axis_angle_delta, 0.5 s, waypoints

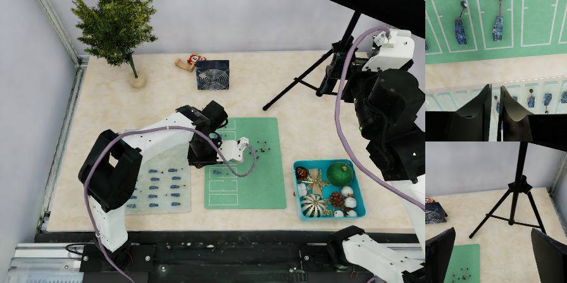R 315 -265 424, 99 -7 -11, -8 -100 -4, 86. L 270 74 56, -3 -21 -98, -100 8 1, 12. Camera -155 16 959, 49 2 -87, 0 -100 -2

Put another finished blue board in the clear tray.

right rotation: 0.51 -0.81 -0.30 0.1
left position: -0.6 -5.8 0.2; rotation: 0.19 -0.05 -0.98 4.6; gripper: 3.4
